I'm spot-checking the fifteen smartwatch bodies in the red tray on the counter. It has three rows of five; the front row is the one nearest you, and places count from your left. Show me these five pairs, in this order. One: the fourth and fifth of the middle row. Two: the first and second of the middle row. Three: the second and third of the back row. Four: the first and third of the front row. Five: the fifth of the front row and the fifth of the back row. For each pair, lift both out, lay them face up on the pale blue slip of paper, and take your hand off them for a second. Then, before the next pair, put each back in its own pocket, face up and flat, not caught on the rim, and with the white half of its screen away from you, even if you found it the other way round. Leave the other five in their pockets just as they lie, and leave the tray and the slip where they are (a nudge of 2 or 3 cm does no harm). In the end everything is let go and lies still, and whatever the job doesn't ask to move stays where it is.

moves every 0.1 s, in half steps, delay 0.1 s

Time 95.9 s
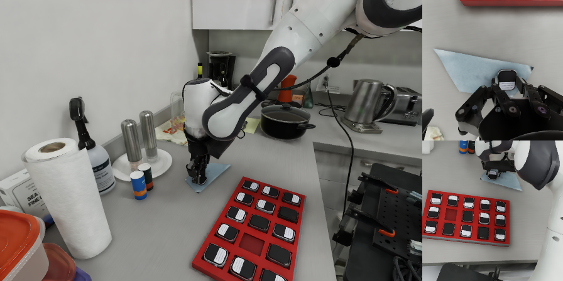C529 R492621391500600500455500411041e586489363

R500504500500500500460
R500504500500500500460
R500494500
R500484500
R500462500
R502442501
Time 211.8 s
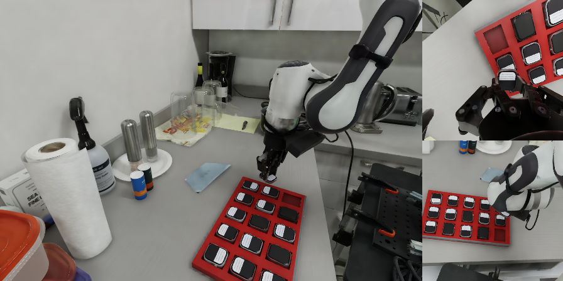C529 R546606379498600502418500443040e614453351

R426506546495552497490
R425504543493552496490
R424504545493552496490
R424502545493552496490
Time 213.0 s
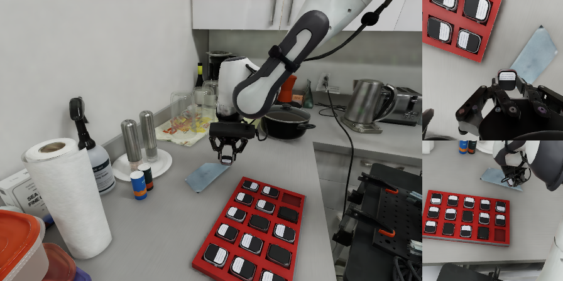C529 R514607403499600503402499517040e596470357

R446528522494538499490
R454534516494536499490
R463532509492536498490
R469526506491534500490
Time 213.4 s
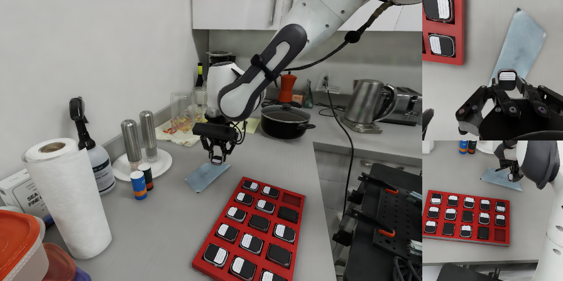C529 R508613408500600504407499536040e590477359

R477524501491522500490
R486522497491514500490
R491518492491508500490
R494512490491506500490
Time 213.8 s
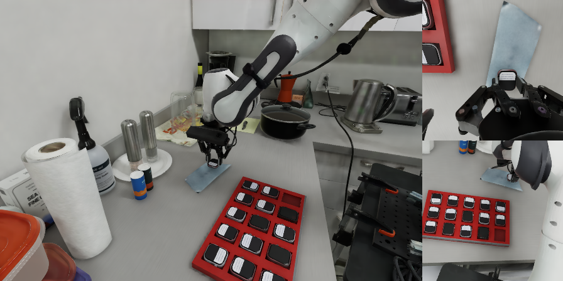C529 R506617409500600503410499543040e588482359

R494508490493504501490
R494508490493504501490
R494508490493504501490
R493508492493504501490
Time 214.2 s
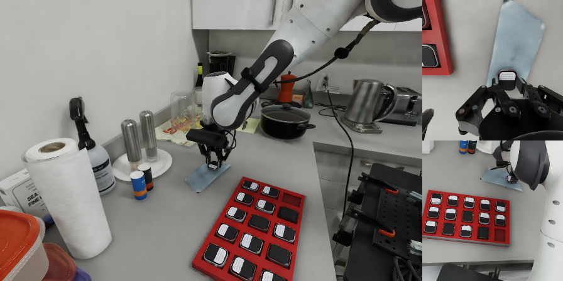C529 R506619409501600503410499544040e587483360

R492508491493504501490
R492504491493502501490
R492500491495502502490
R492498491494502503490
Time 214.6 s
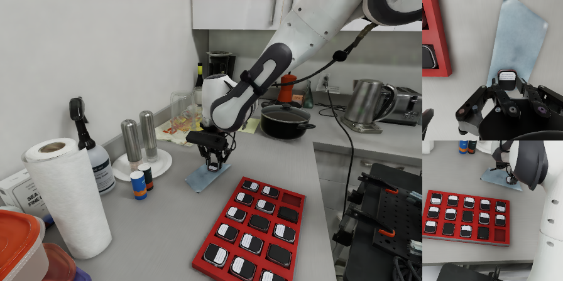C529 R506621409501600503410500544040e586485360

R493498492494502503490
R493498492492502502490
R493498492492502502490
R493498492495502502490
R497498494
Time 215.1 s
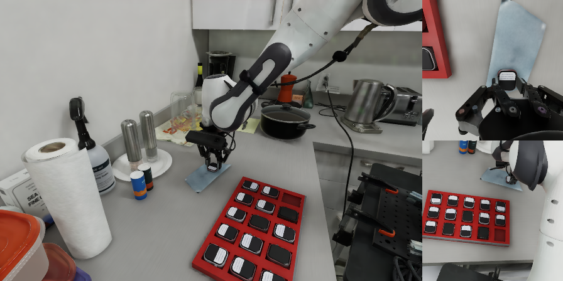C529 R505621409500600502411499545040e586485360

R498498495
R500498496
R502498497
R502498497
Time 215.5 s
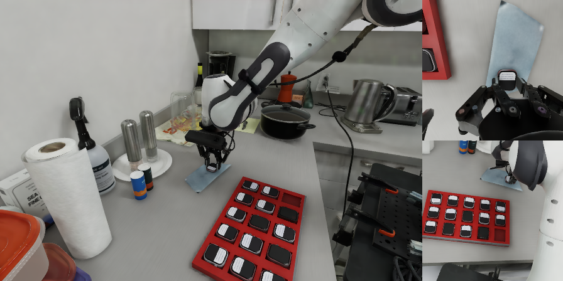C529 R505621408500600501411500545040e586485360

hold
hold
R501498498500500500516
R501498498500500500516
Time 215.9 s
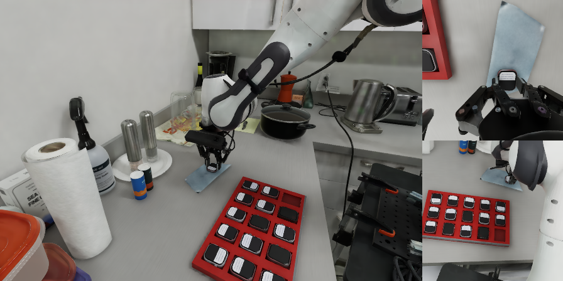C529 R505621408500600500411500545040e586485360

R501498498500500500516
R501498498500500500509
R500490500
R500480500
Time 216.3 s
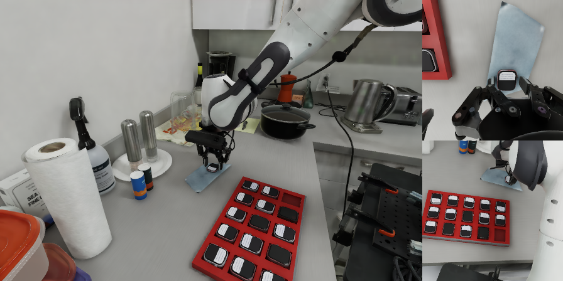C529 R505621408500600500411500545056e586485360

R502460501
R503442499
R514438492500484500500
R522444485500468500500
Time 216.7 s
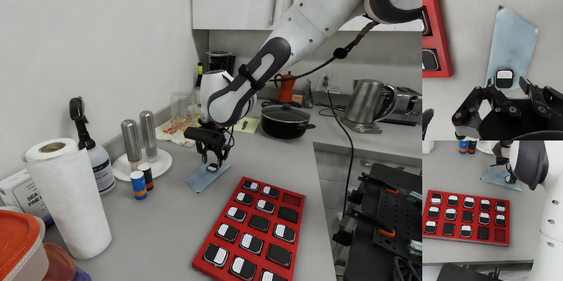C529 R503615408500600500410500544056e587482359

R538454473501454498500
R552462465501448498500
R563468462501446498500
R566470464501444498500
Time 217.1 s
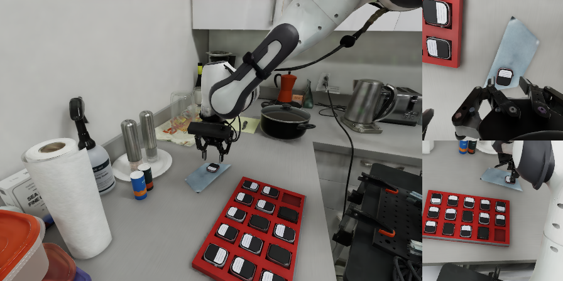C529 R506610404500600499402501521056e590477358

R566476464502444501500
R564482463503444502500
R565488461504442505500
R564490460504442505500
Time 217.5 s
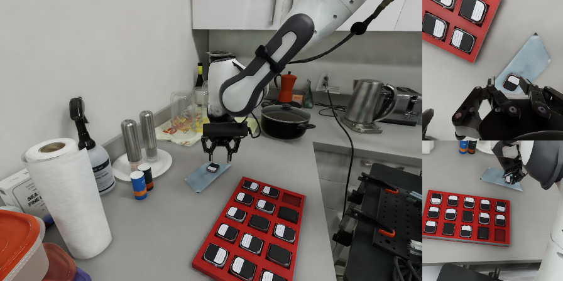C529 R512608399502600498400501493056e595471358

R564490460504442505500
R564490460503444504500
R563488462504444505500
R563488462504442505500
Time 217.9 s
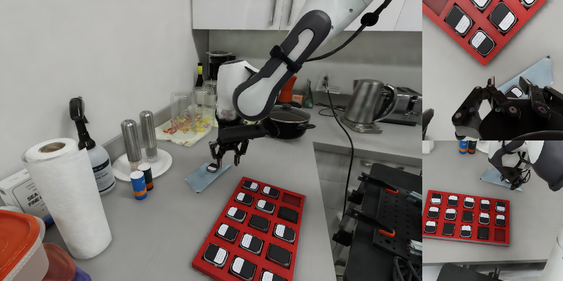C529 R518609393502600498405501469056e598467357

R563488462504442505500
R563488462504442505500
R561490461504442505500
R560494463504442505500
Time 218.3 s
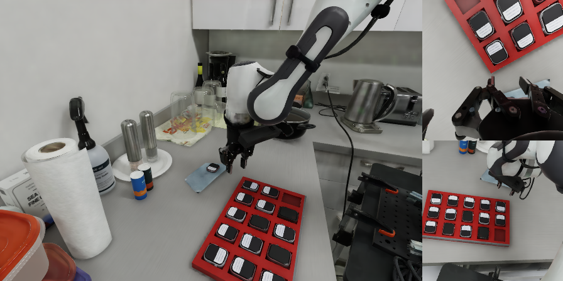C529 R525609388502600498418501443056e602463357

R558502462504442505500
R557508463504444505500
R551512467502444505500
R545512473502444505500
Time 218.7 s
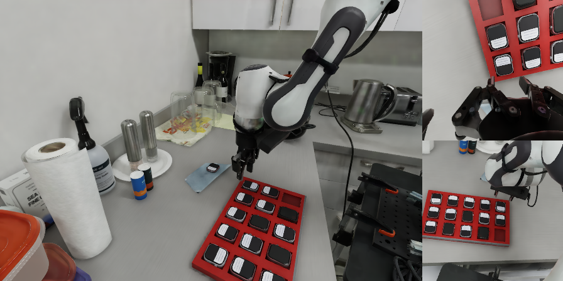C529 R532611382503600499437501423056e605461357

R533504482502458505500
R523508492503474506500
R514510496503486506500
R509512496503492506500
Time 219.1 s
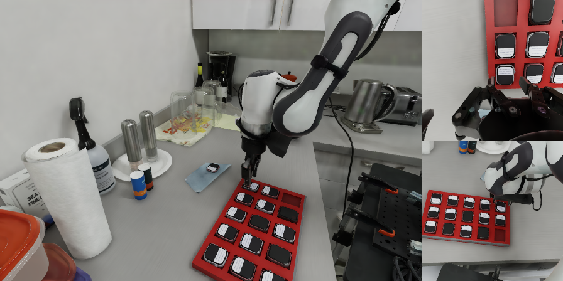C529 R535613380503600498452500412056e606461358

R508512498503494506500
R507518499503496506500
R506520501502496505500
R506522501503498504500
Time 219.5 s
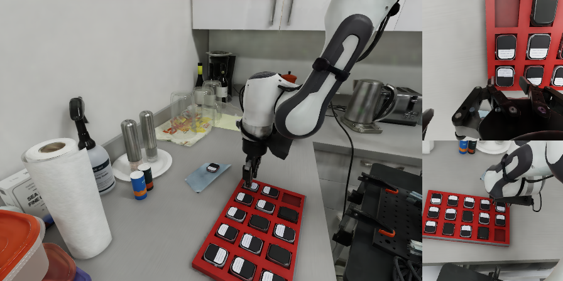C529 R536614379502600499454500411056e605461358

R505520503504498505500
R502520505504498505500
R502514505504498505500
R502510505504498505500
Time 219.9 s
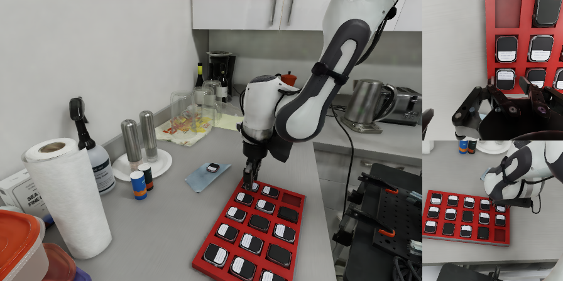C529 R537617379502600498454499411056e604462359

R499508506504498505500
R499506506504498505500
R499506506504498505500
R499506506504498505500
R501506503
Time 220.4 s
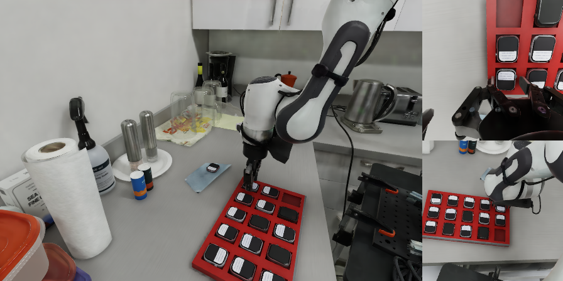C529 R536617379502600499455500410056e604463359

R503504499
R504500497
R504498497
R504496497
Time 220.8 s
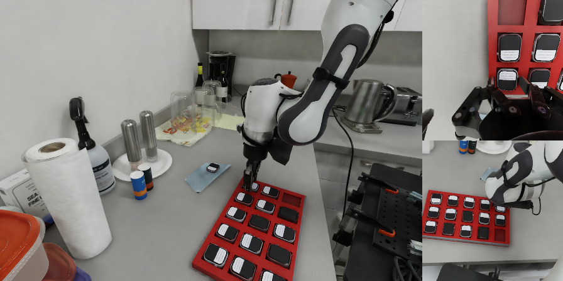C529 R536618380500600500455500411056e604463359

R503496499
R503496499
R500496500
R500496500
R500496500
R500498500500500500460
R500500500500500500460
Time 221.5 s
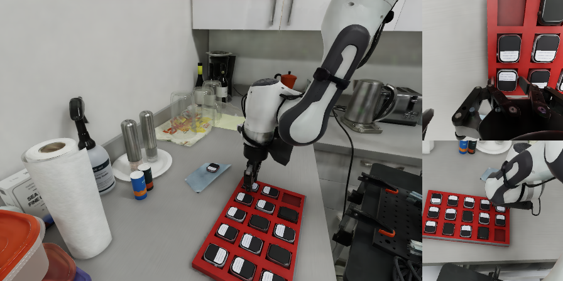C529 R536618380500600500455500411052e604463359

R500500500500500500460
R501502498500500500460
R502504497500500500460
R501504498500500500460
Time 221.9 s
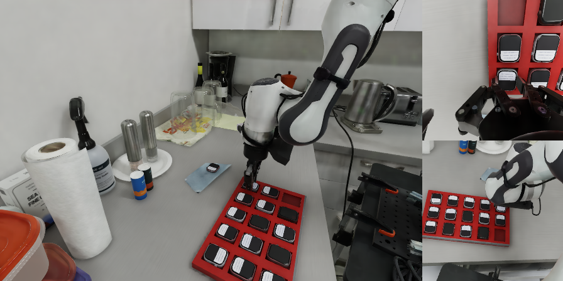C529 R536618380500600500455500411041e604463359

R500492500
R500482500
R500462500
R501442498
R491442500498484499490
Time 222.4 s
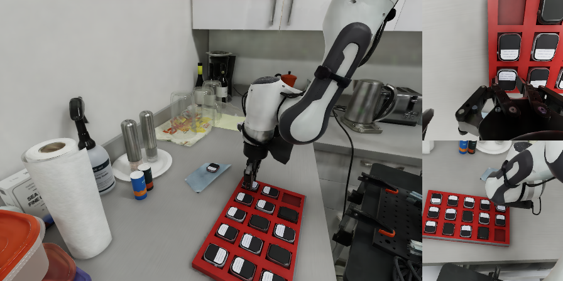C529 R535615380499600501455500411041e605462358

R482448499497468496490
R470460504496454495490
R459470511496448495490
R446480518496444495490
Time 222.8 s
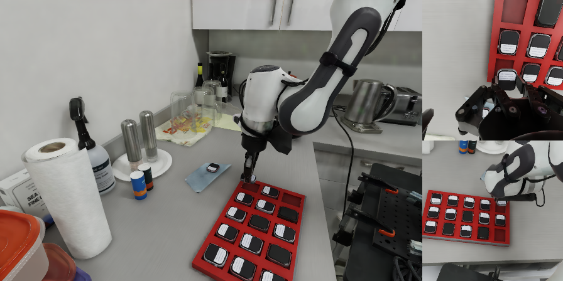C529 R532608380499600502472501404041e607459357

R439488523497442496490
R433498522495442497490
R430508523495442497490
R428514522495442497490
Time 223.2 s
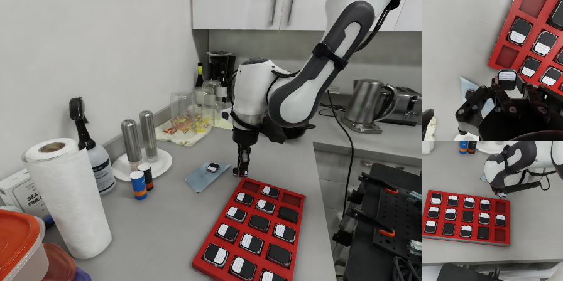C529 R525605382499600502499502400041e607461359

R427514523495442497490
R425514522495442497490
R424512524493442496490
R424510524493442496490
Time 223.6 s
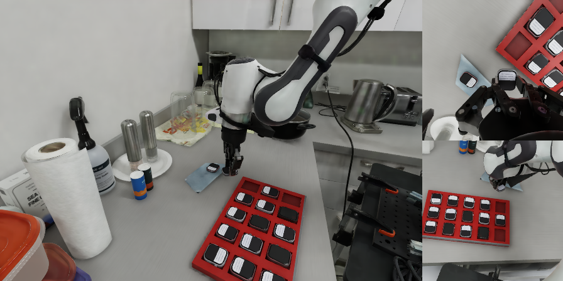C529 R517606384499600503524503403041e604465362

R424510526495442497490
R422510525495444497490
R423512523495444497490
R425518522493442496490
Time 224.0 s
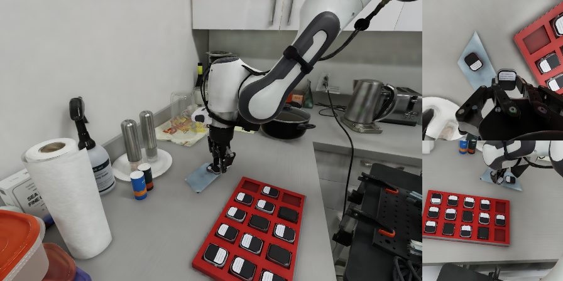C529 R507606387499600503554503416041e600471366

R427524523493442496490
R430536523492442498490
R434544523492444498490
R441548520492444498490
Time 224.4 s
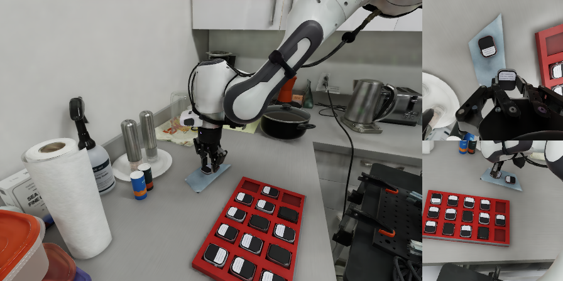C529 R500608389500600503573502432041e596477369

R448546519494446499490
R460534514493460501490
R473532512493476501490
R481528510492488498490
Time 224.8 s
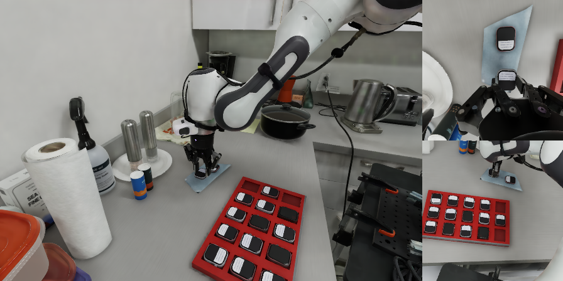C529 R494614390500600503588502452041e593485371

R485526510494494499490
R486520508494496499490
R487520507494496499490
R487520507493496501490
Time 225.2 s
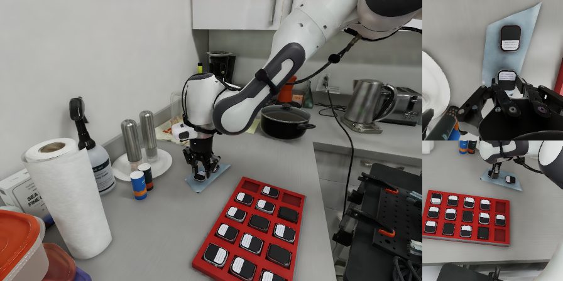C529 R494617390500600503589501454041e592488372

R487520507493498501490
R487520507493498501490
R486518508495498502490
R486514508
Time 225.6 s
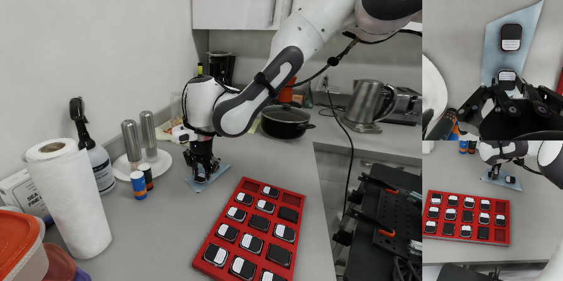C529 R494619390501600502589500454041e591489373

R486510508
R486508508
R483506509
R483506509
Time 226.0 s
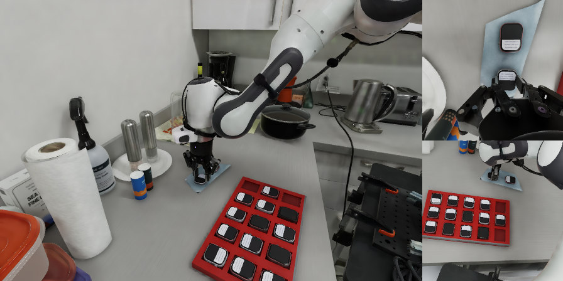C529 R494620390501600502589500454041e591490373

R487506507
R492506502
R497504501
hold
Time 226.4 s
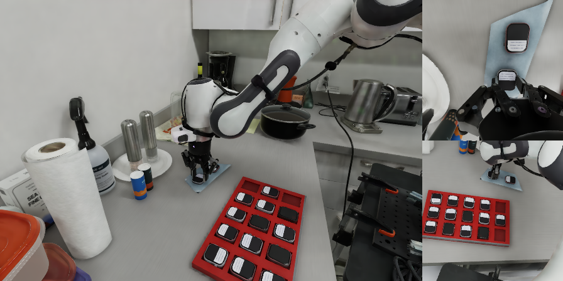C529 R492621391499600501589501455041e591492374

hold
R502498497
R504498497
R504498497
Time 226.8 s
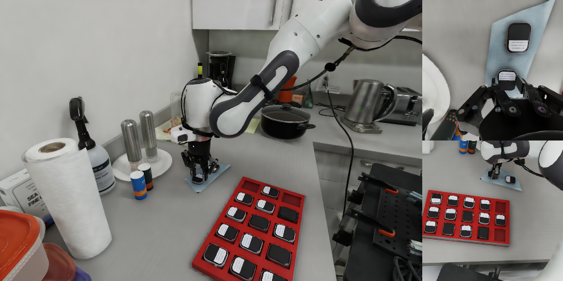C529 R492621391499600500589500455041e591493374

hold
hold
hold
R503498499501500498515
R503498499501500498515
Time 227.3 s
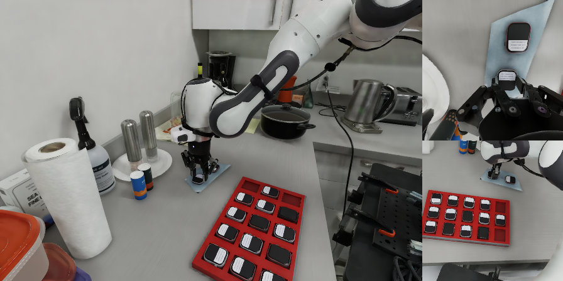C529 R492621391500600500589500455041e591493374

R501498498501500498515
R501498498500500500508
R500488500
R500480500
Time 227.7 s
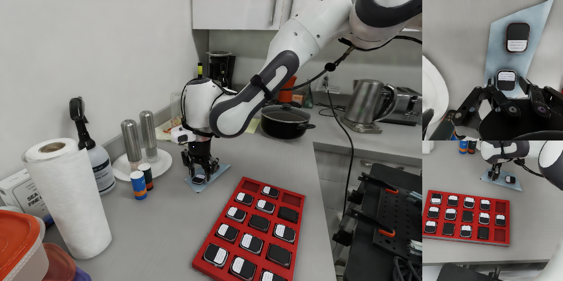C529 R492621391500600500589500455056e591492374

R500460500
R503442499
R504424500
R508414498
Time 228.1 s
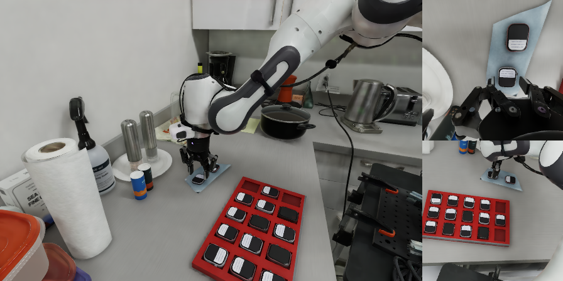C529 R491615392500600501589501455056e592490374

R513420498
R516430495
R520456493
R523476492
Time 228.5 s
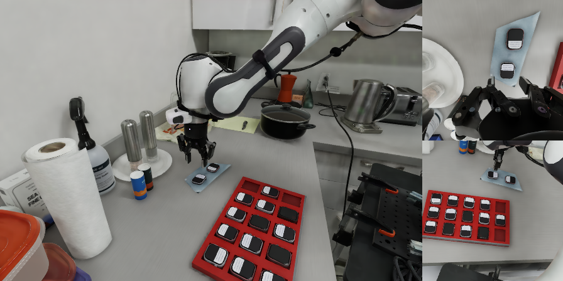C529 R489605392500600501589501455056e594485373

R523492492
R521498491
R518498492
R517496494
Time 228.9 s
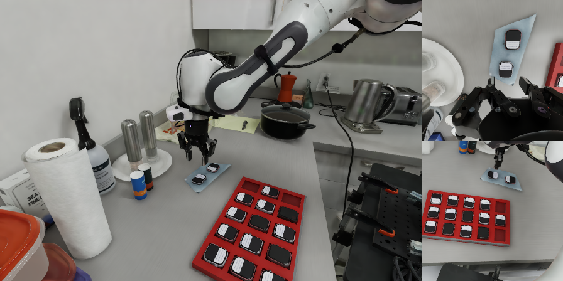C529 R491604392500600501589500455056e595483372

R527496513
R536494534
R545506555
R548518566
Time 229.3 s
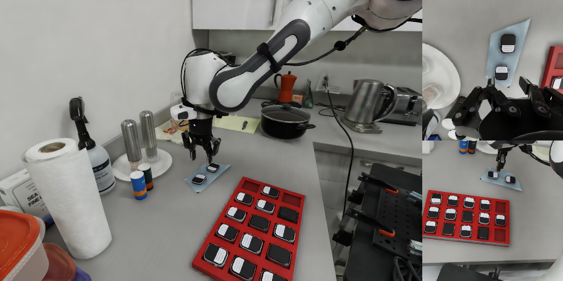C529 R495604394502600500589499455056e597482374

R546538565
R538550558
R523544541
R512548532
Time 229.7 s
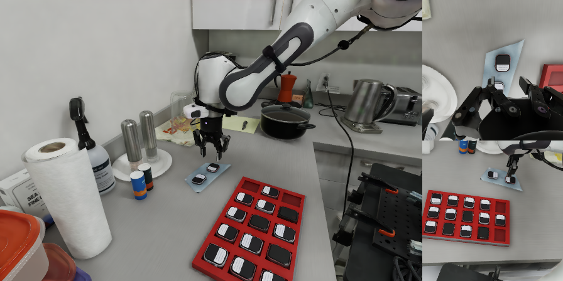C529 R504608405502600499589498454056e601482378

R503548527
R500546525
R494546522
R490546517
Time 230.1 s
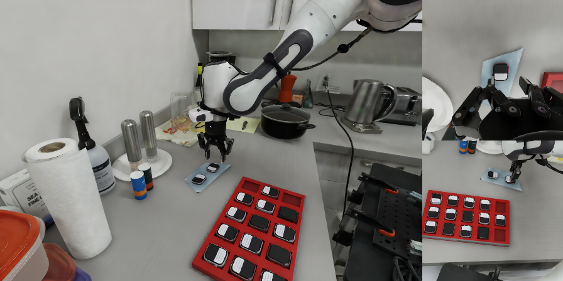C529 R507612407502600498589497454056e601483380

R488542514504498505500
R484536512505498503500
R483534514505498503500
R482534515507498504500
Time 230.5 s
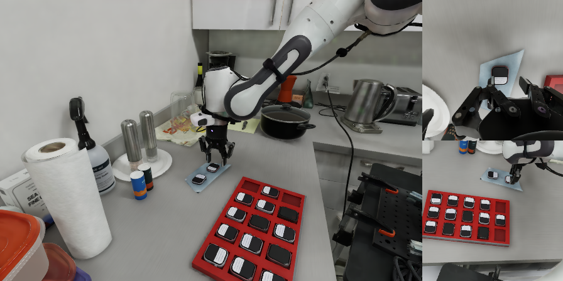C529 R507615407502600497589497454056e601485380

R480534519507498504500
R480534519507498504500
R479534518507498504500
R477528517507498504500
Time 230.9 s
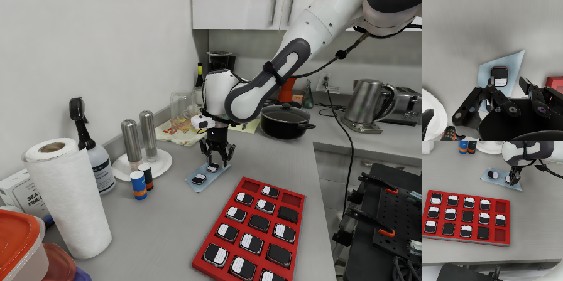C529 R508618406502600496589497454056e601486381

R476524519507498504500
R476520519507498504500
R476518519509498505500
R476518519509498505500
R478520520508498502500
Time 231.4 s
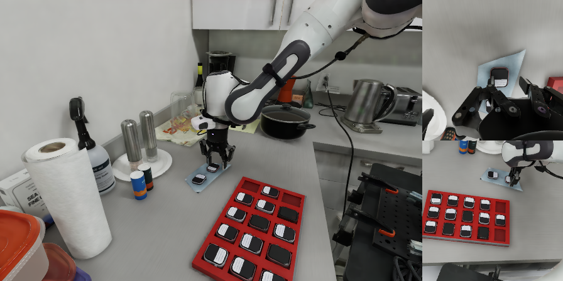C529 R508619406501600497589497454056e600487381

R480518514506500501500
R483514509
R488508505
R494502503
